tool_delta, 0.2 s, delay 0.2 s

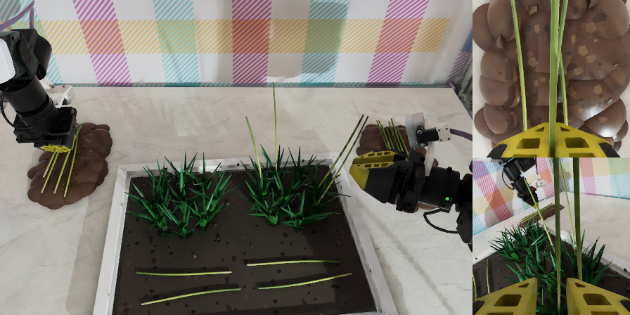R 189 440 388, -91 9 41, 41 33 85, 18. L -343 533 525, 0 98 19, 100 -1 6, 3. Camera 585, 0 73 68, 100 0 0

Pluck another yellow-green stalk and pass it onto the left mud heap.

R505503524498501499501 L496500515500500500498
